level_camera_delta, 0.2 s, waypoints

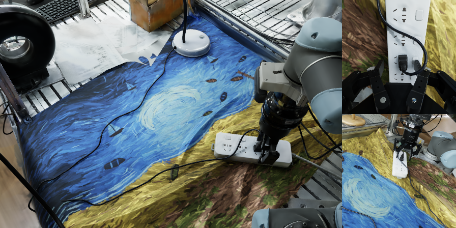R 259 683 401, 0 100 1, 13 -1 99, 65. Camera 726, 2 80 61, 100 -2 0

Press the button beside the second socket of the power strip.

R500506500500500500501
